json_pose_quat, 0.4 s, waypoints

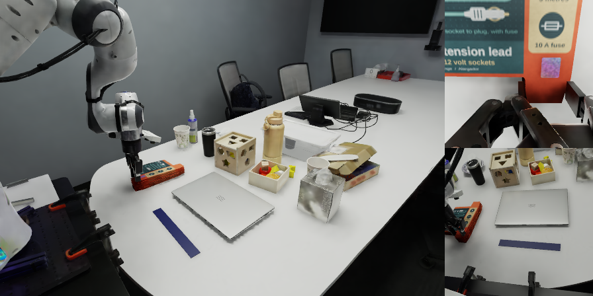R 427 276 56, -9 -9 -99, -6 -99 10, 48. Camera 123 -661 629, 57 69 -44, 77 -64 -2
{"arm": {"position": [0.427, 0.276, 0.056], "rotation": [0.049, 0.997, -0.031, -0.045], "gripper": 0.048}}

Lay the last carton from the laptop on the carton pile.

{"arm": {"position": [0.427, 0.275, 0.058], "rotation": [0.050, 0.997, -0.029, -0.045], "gripper": 0.038}}
